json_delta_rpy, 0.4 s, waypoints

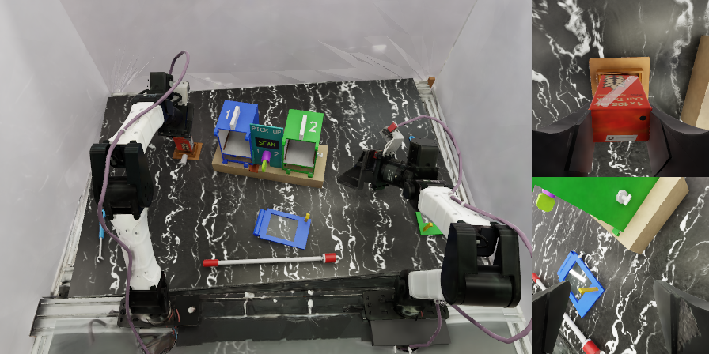R 312 -199 131, 59 69 -42, 41 -70 -58, 89. L 501 283 89, 50 -7 -86, -13 -99 0, 42. Camera -184 18 967, 51 1 -86, -2 -100 -3

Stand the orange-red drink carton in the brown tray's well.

{"right": {"position": {"x": 0.6, "y": 0.1, "z": 0.1}, "rotation": {"roll": -0.2, "pitch": 0.3, "yaw": 0.1}}, "left": {"position": {"x": -3.2, "y": 0.0, "z": -20.1}, "rotation": {"roll": 0.1, "pitch": 0.9, "yaw": 0.4}, "grip": 0.35}}
